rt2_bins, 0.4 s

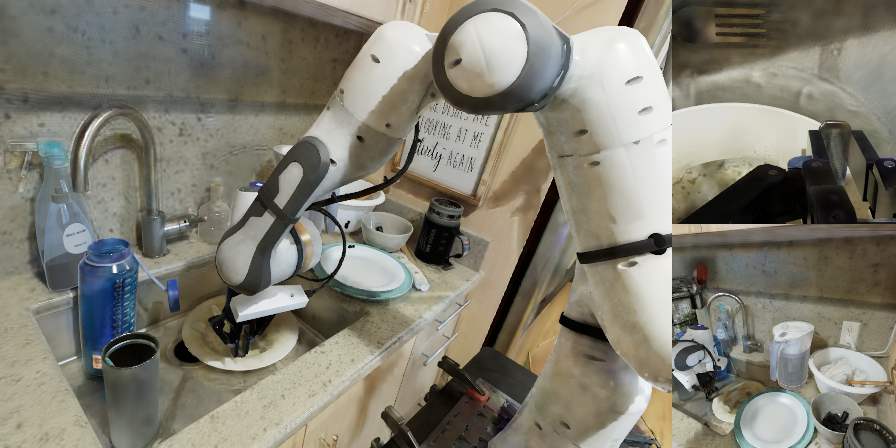R 519 177 88, -4 5 -100, 20 98 4, 18. Camera 39 533 652, 58 -71 -40, -71 -68 17

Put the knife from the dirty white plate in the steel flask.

0 127 166 209 158 170 76 255
